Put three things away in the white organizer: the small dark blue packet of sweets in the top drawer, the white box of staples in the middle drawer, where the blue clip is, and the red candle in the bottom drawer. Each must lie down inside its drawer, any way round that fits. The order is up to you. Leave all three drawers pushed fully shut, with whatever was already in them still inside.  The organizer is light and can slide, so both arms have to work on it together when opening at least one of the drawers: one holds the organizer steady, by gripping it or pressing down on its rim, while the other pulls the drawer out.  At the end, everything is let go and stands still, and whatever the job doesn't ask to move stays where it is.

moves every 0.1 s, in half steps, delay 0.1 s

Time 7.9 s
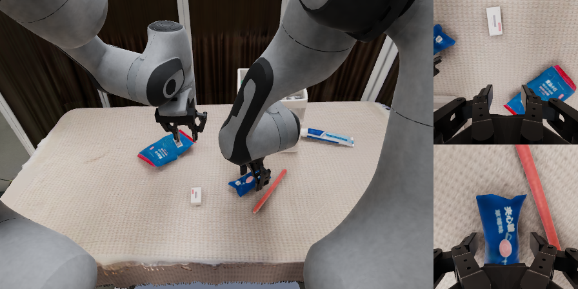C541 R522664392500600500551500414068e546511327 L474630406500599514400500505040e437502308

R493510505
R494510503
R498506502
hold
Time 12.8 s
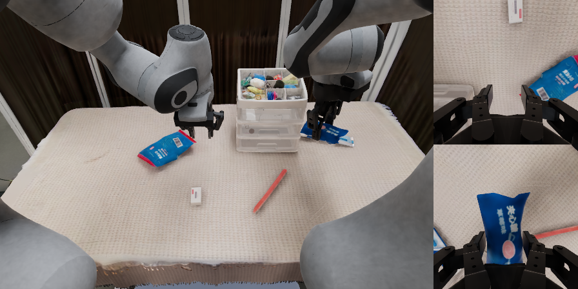C541 R571624400506599491423499436048e557502302 L485628408501597526400499505040e439502309

R600466536493578495490 L669524550527500497500
R594474537492574497490 L666524556526500499500
R588480539492570499490 L664522558526498499500
R572486539494560501490 L652520559526498499500
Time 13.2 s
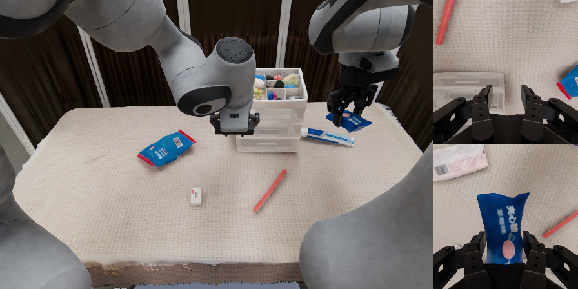C541 R588615401505599486403501475048e560502304 L512630411503591542400501506040e448506318

R558492537496552503490 L638520559526498501500
R536498535497538506490 L610516554522498503500
R522502531497528506490 L593514549520498504500
R509506527499518506490 L565510544516498504500
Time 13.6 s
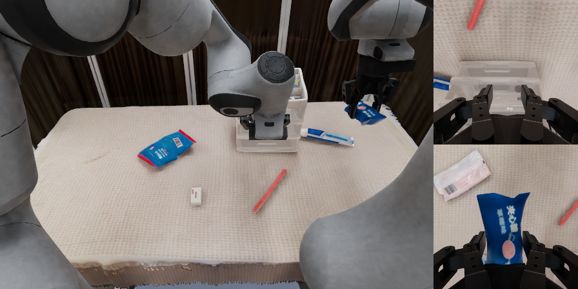C541 R597612403502598483400502499048e562503308 L532631415505585552400502507040e458512324

R501508524499512506490 L546506540511496505500
R497510522499508506490 L526504531507496505500
R498510520499506506490 L515502528505496505500
R498510520502506504490 L509502523505498505500
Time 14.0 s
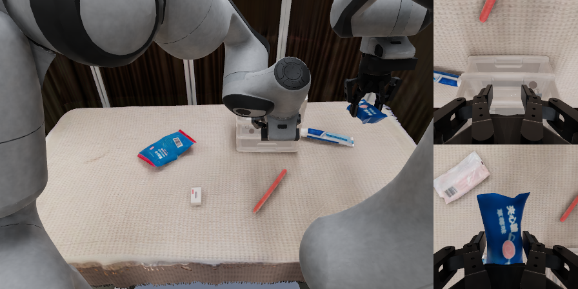C541 R598612404502598482400502503048e562504310 L539632418505583555400502507040e462515326

R500510520502506504490 L506502521505498505500
R500508518 L508504517503498504500
R502506514 L508504517503496504500
R503504510 L509504513
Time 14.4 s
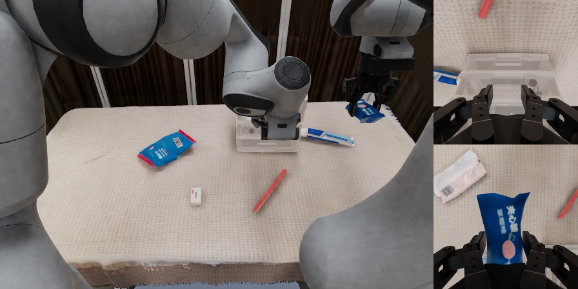C541 R598613406500598482400501505048e562504311 L539632419505583556400501506040e463515326

R500502504 L509504509
L505504505
R498496498
R496496498
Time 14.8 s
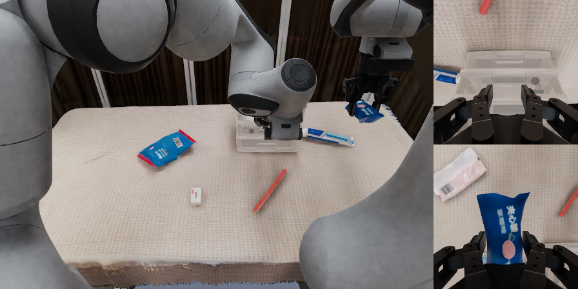C541 R598614407499598482400500506048e563505313 L540632420503582557400500506040e465517326

R496496498 L496498500
R497496496 L496498498
R497496496 L498498496
R498496496 L498498496
R498496496 L498498496
R498496496 L498498496
R498498496 L498498496
R498498496 L498498496
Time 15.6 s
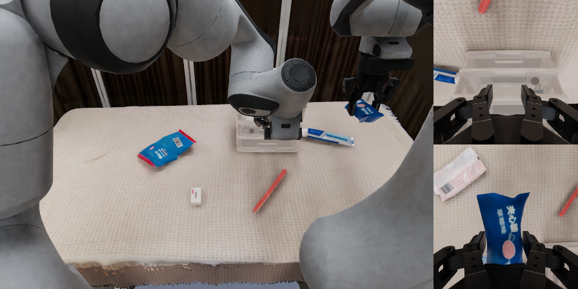C541 R598613407499598483400500506048e563505313 L540633421503582557400500505040e465517327

R498500496 L498498496
R499502494 L498498496
R499502494 L498498496
R498502496 L498498498
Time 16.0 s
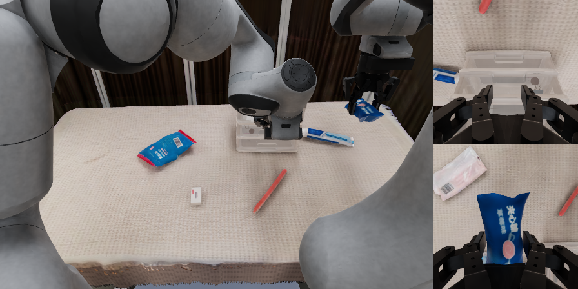C541 R598613407499598483400500506048e563505312 L540633421503582557400500505040e465517327

L498498496
L498498498
L498498498
L496498498
L496498498
L495500507
L496502518
L494504530
L496504536
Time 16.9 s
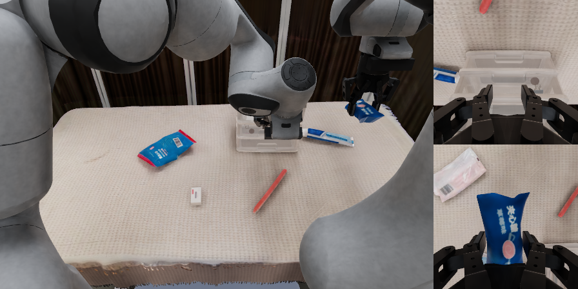C541 R598613407499598483400500506048e563505312 L540633421503582557400500504040e465517327

L501504538
L508506537
L512510536
L515512530
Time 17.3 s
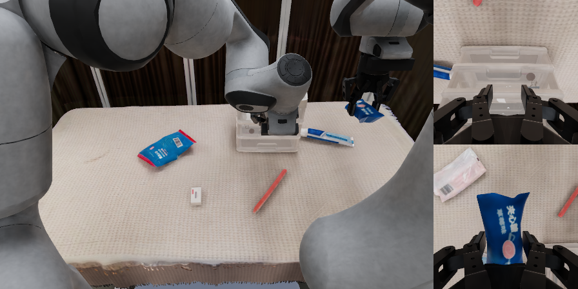C541 R598613407499598483400500506048e563505312 L538632424502582557400500503040e464517327

L517516530
L516518532
L518520534
L518520536
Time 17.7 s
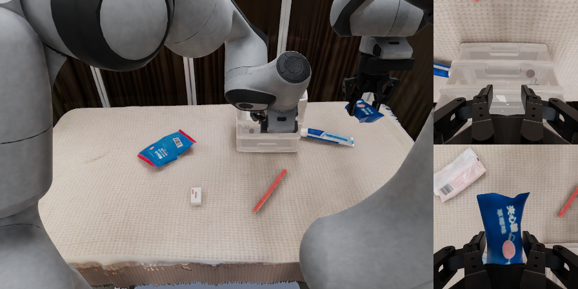C541 R598613407499598483400500506048e563505312 L537631425502582557400500503040e464517328

L516520532
L517520528
L517518522
L518518520
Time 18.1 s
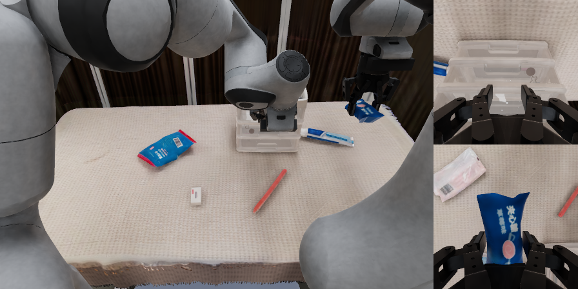C541 R598613407499598483400500506048e563505312 L537631427501582557400500503040e465518329

L518516520
L518516520
L516516518
L512514516
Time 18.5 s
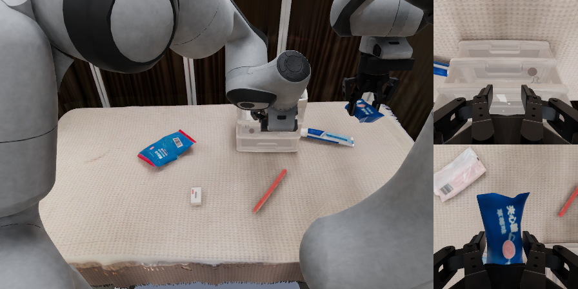C541 R598613407499598483400500506048e563505312 L538632428502582557400499504040e465519330

L507510511
L504502502
L500496498
L498492496
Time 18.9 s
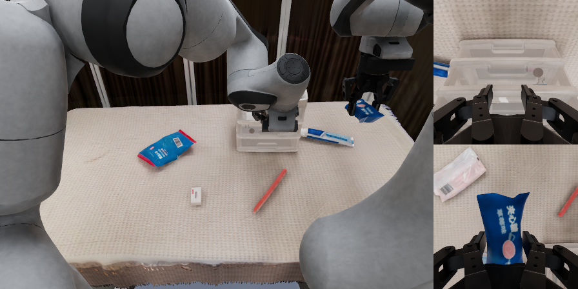C541 R598613407499598483400500506048e563505312 L540635430503582557400500505040e467521332

L498492496
L498492496
L498492496
L498492496
L498492496
L498492496
L498492496
L497494496
L497496496
L495498495
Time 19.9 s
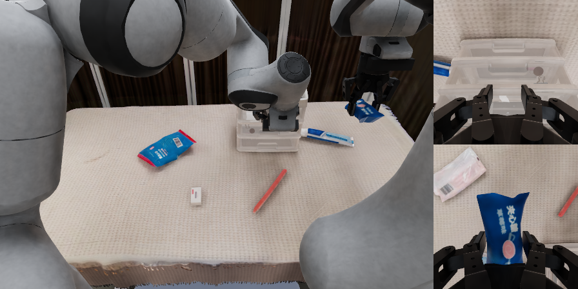C541 R598613407499598483400500506048e563505312 L540634430503582557400500505040e466521332

L493502495
L493502495
L493504495
L494506497
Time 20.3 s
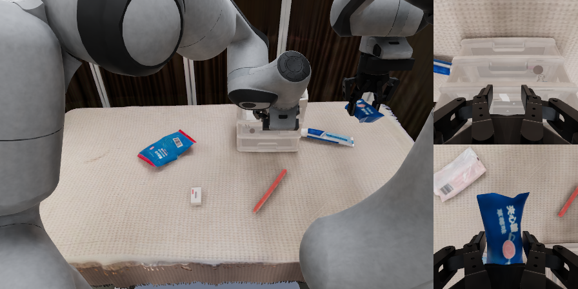C541 R598613407499598483400500506048e563505312 L540633430503582557400501505040e466520331

L494506497
L496504500
hold
hold
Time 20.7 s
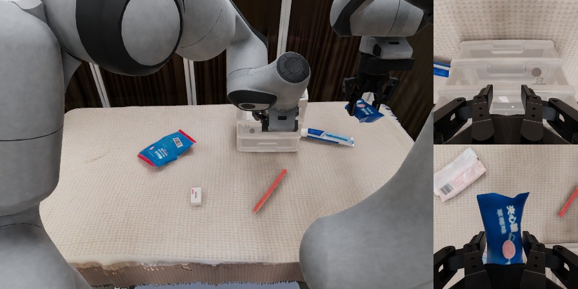C541 R598613407499598483400500506048e563505312 L540634429503582557400500505040e466520331

hold
hold
L500498502500498500521
L500498502500498500521
L502498502500500500520
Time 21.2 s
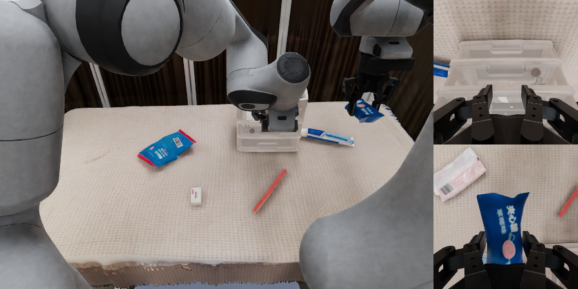C541 R598613407499598483400500506048e563505312 L539634429503582557400500505047e466520331

L502498502500500500508
L503496504502500498507
L505494505502500498507
L505496505502500498507
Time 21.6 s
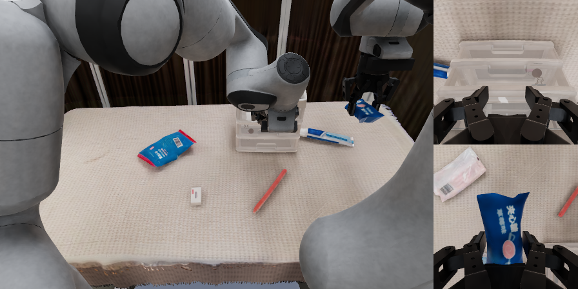C541 R598613407499598483400500506048e563505312 L539634429502582557400499505054e466520331

L505496505502500498508
L505496505502500498508
L505496505502500498508
L505496505502500498508
L505496505502500498508
L503498490500498498508
L503500474500498498508
L501500444500498500508
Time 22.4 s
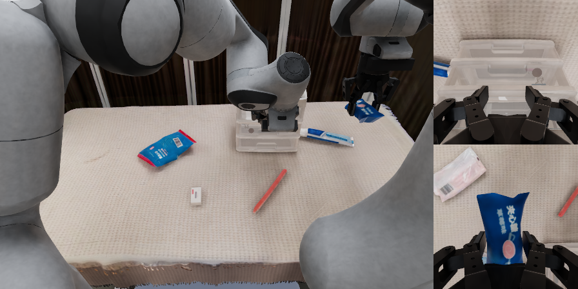C541 R598613407499598483400500506048e563505312 L539634429502582557400500505053e466520331

L496500415500500500508
L491496390502502502508
L487496374500502502507
L483496373500502504507
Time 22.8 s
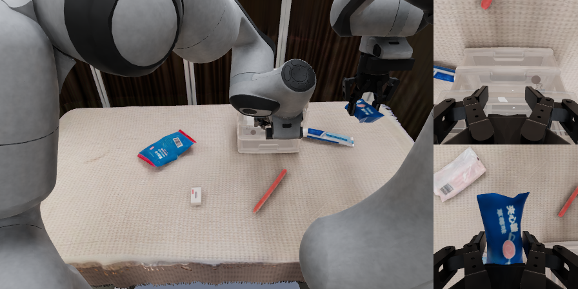C541 R598613407499598483400500506048e563505312 L541634421503582557400502503054e466518327

L480496381500502504507
L479494405500502504507
L479494425500502504507
L480494445502502504507
